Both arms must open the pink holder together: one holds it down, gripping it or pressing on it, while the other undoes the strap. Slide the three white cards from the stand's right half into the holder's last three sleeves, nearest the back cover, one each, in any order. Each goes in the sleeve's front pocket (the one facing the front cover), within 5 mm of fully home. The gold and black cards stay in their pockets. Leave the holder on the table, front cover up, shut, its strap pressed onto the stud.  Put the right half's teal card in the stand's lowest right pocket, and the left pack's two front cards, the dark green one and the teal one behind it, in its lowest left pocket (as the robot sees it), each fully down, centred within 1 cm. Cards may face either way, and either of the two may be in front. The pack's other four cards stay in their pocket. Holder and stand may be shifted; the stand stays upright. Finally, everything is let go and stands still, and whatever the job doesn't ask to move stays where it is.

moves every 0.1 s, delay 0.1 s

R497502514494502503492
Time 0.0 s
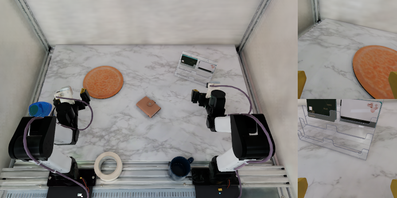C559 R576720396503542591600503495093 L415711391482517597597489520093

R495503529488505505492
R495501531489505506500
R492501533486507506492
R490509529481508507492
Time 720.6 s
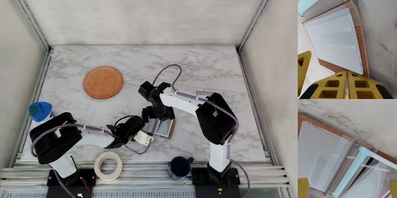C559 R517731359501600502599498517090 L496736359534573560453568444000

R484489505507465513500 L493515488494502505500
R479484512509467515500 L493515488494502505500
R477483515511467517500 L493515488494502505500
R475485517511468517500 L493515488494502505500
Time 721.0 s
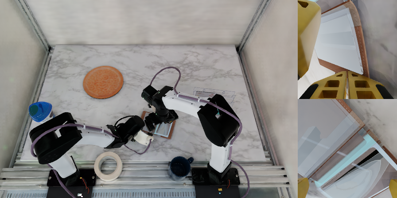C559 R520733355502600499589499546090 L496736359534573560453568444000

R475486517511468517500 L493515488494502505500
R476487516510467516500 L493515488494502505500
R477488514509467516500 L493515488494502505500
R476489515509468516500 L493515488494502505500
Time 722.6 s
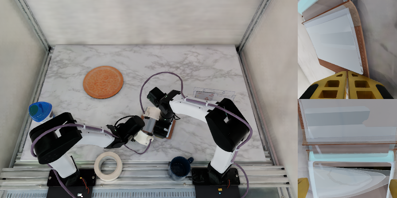C559 R522734353494600503534500594090 L496736359534573560452568444000

R473501514504495514500 L493515488494502505500
R473501514504495514500 L493515488494502505500
R473501515504496514500 L493515488494502505500
R485499508502498508500 L493515488494502505500
R494498503501499503500 L493515488494502505500
R496497502501500501500 L493515488494502505500
R497493503501500501488 L493515488494502505500
R498488503501500501488 L493515488494502505500
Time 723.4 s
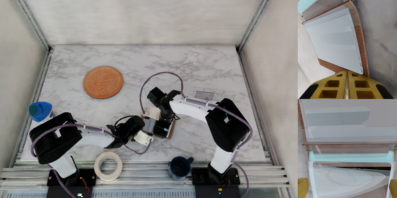C559 R523734353494600503534500594087 L496736359534573560452568444000

R494488505501500503493 L493515488494502505500
R487488508502499507500 L493515488494502505500
R481488512503498510515 L493515487494502505500
R477489514504498512515 L493515487494502505500
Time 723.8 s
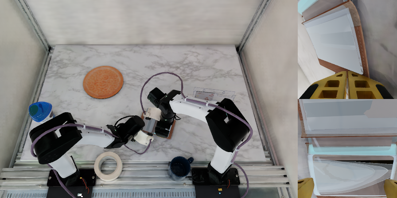C559 R524733352497600501534500594081 L496736359534572560452568444000

R474489515505497514509 L493515488494502505500
R471490517505497515500 L493515488494502505500
R468490518505496517500 L493515488494502505500
R466491520506496518500 L493515488494502505500
R465491520506496519500 L493515488494502505500
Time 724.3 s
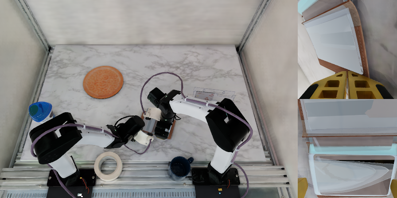C559 R524733352497600501534500594093 L496736359534572560452568444000

R466491519506496518500 L493515488494502505500
R469491518505496516500 L493515488494502505500
R473491517505497514500 L493515488494502505500
R475491517505497513500 L493515488494502505500
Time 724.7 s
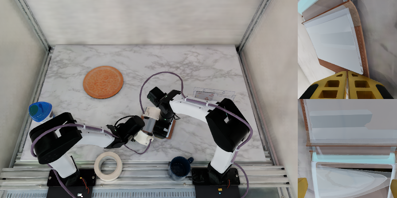C559 R522733353492600502533501594093 L496736359534572560452568444000

R475491517505497513500 L493515487494502505500
R476491517505497513500 L493515488494502505500
R478491517506498512500 L493515488494502505500
R481492516506498510500 L493515488494502505500
